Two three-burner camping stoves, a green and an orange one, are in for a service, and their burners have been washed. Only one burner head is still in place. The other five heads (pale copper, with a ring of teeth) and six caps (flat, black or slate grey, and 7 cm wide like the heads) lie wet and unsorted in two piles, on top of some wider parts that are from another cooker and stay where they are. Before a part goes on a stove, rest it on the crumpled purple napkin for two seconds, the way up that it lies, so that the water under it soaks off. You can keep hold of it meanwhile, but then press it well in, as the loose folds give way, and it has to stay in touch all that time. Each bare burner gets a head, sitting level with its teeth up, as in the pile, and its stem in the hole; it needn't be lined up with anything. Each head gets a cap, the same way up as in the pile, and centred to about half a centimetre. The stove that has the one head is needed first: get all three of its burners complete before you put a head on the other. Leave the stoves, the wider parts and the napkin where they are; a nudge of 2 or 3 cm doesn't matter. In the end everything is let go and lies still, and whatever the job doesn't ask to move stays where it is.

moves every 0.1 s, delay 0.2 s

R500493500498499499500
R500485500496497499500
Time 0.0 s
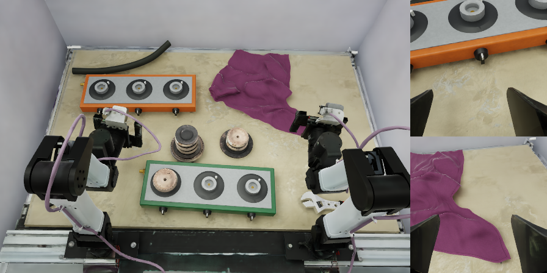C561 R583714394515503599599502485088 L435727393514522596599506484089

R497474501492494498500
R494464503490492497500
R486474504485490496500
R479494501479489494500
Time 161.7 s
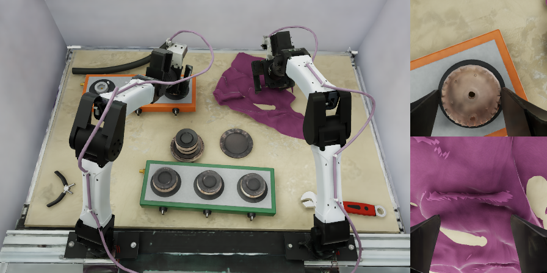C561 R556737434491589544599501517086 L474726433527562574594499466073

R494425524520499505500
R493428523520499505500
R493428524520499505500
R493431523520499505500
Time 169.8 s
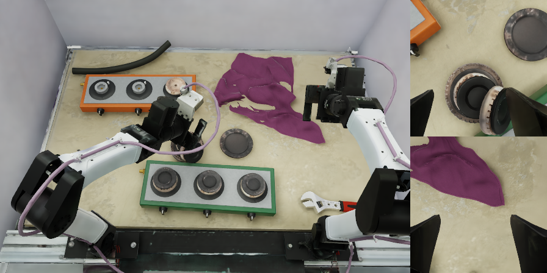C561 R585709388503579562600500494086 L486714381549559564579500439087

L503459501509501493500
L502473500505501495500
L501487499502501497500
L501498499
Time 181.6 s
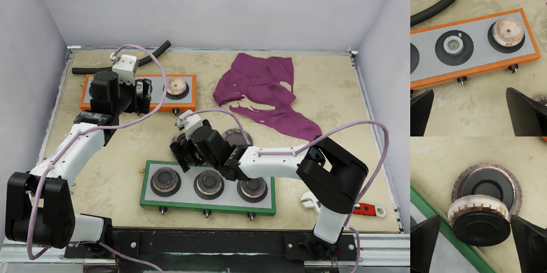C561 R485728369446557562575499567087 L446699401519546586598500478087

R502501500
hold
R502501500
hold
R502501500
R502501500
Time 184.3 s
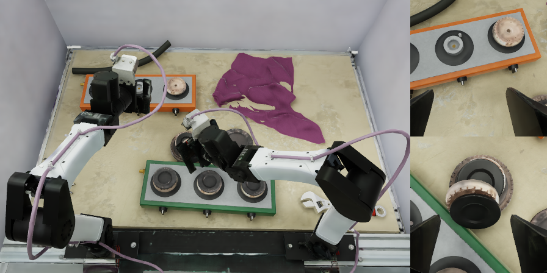C561 R490723366447557562575499566087 L446699401519546586598500478087

R496517506
R497519505
R498517504
R498513505
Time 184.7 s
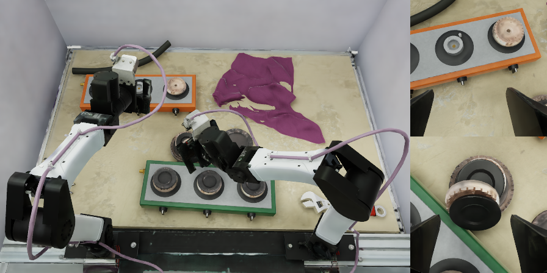C561 R490724367446557563576499566087 L446699401519546586598500478087

R497510505
R497510505
R497510504
R498509503
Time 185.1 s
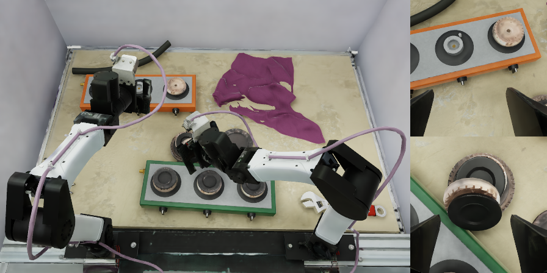C561 R490725367446557563576499565087 L446699401519546586598500478087

R498505502
R498500501
R498498500
hold
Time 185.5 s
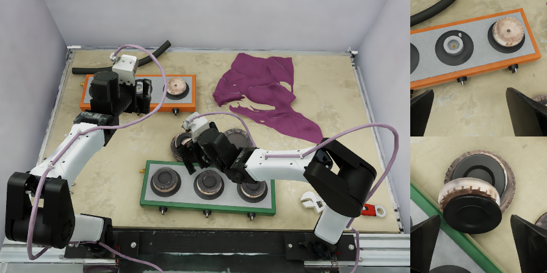C561 R490728368447558562576499565087 L446699401519546586598500478087

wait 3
R499500499
R497500498
R497500498
R497500499
R498500499500500500469
R498499500500500500469
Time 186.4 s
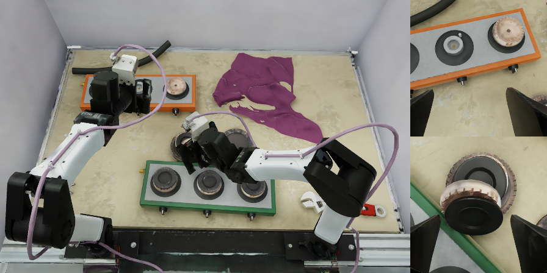C561 R489728368446557562576500566087 L446699401519546586598500478087

R498499499500500500477
R497499499501500500488
R498499499501500500488
R499499500501500500488
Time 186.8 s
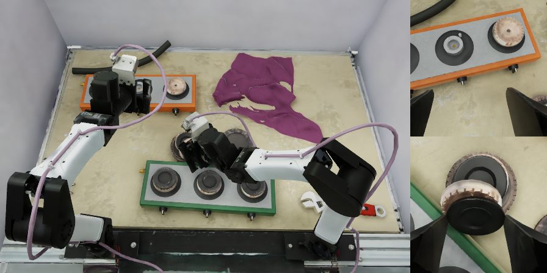C561 R489728368447557562575499566069 L446699401519546586598500478087

R499498501
R499498501
R499498501
R499498501
R499498501
R499498500
R499498500
R499498500
R499498501
R499499501
R499499501
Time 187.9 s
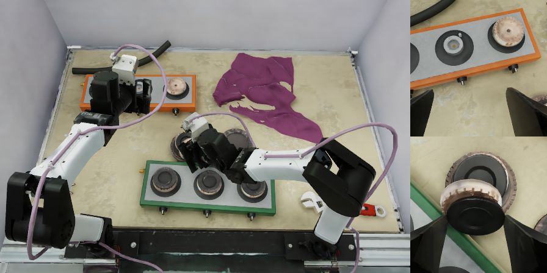C561 R489728368447557562576499566069 L446699401519546586598500478087

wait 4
R499493500500500502490
R499486501501500503490
R499475502503500505490
R499465502505500507490
R499453504507501510490
R501445505508501511490
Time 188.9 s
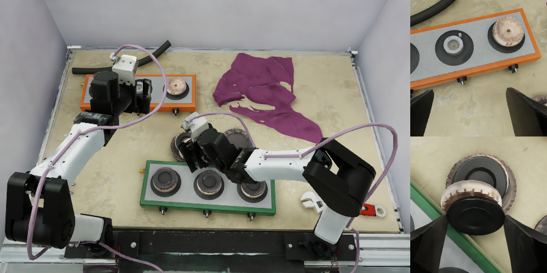C561 R489728368446556563576499566069 L446699401519546586598500478087

R510455508502502506490
R520468512497502500490
R527480514490502494490
R533489514485502490490
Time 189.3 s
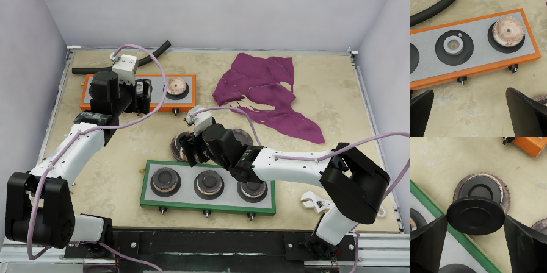C561 R489716369442549566576501565069 L446699401519546586598500478087

R534495509481501487490
R534499503478499485490
R533505500476499484490
R535514498473499482490
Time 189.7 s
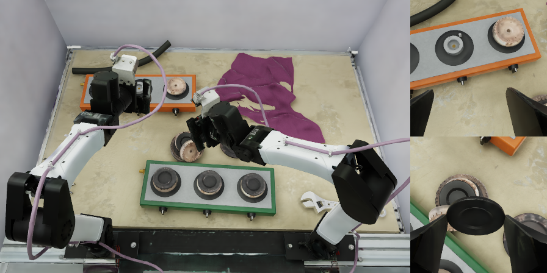C561 R496711377449558564579503561069 L446699401519546586598500478087

R536525496470499479490
R538530493469500478490
R539529492469500479490
R539527490470500480490
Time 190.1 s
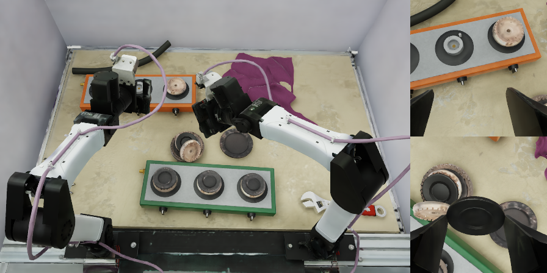C561 R503710382459575552581504559069 L446699401519546586598500478087

R539526489470500481490
R538525489471500482490
R538525487472501483490
R538524486473501484490
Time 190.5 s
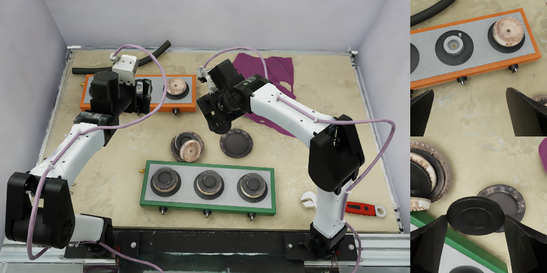C561 R510717386473590535583503556069 L446699401519546586598500478087

R536524485475501486490
R532522485477500487490
R525515483482500491490
R519513482486500494490
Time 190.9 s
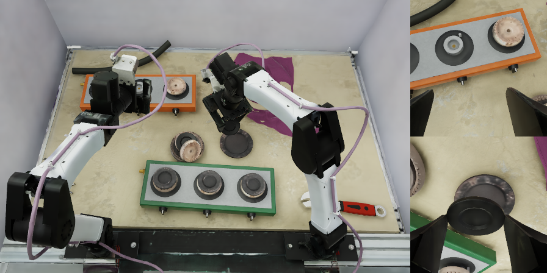C561 R518724389486597518584502554069 L446699401519546586598500478087

R516510481489500496490
R514510483491500498490
R514512483491500498490
R514515484491501498490
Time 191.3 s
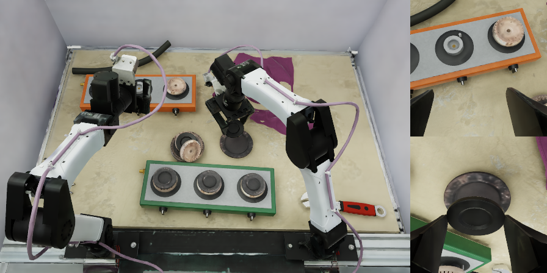C561 R521728389491599512584502554069 L446699401519546586598500478087

R512513485492501498490
R510513486492501498490
R510514485492501498490
R510513485492501498490
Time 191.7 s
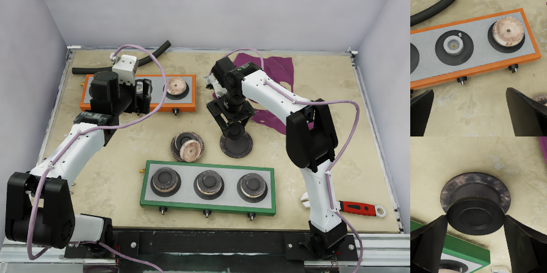C561 R522731388491599511584502554069 L446699401519546586598500478087

R511512484492501498490
R511510484491501498490
R510508484492501498490
R510507484491501498490
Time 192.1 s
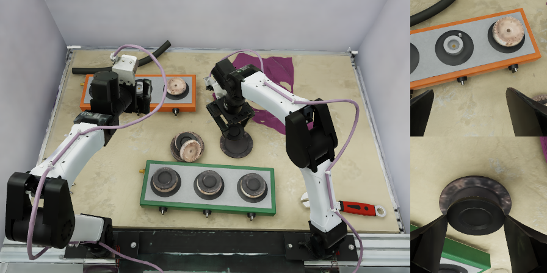C561 R522733389491599511584502554069 L446699401519546586598500478087

R511507484491501498490
R510506485492501498490
R509504487493500498490
R506502490495500498490
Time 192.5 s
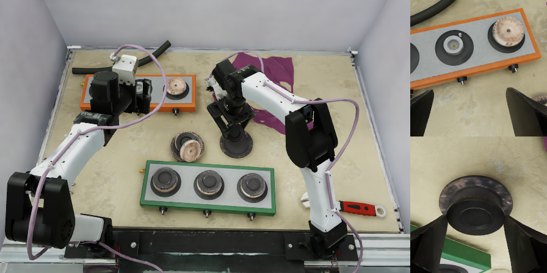C561 R522734388491599509584503554069 L446699401519546586598500478087

R502500494
R501500497
hold
hold
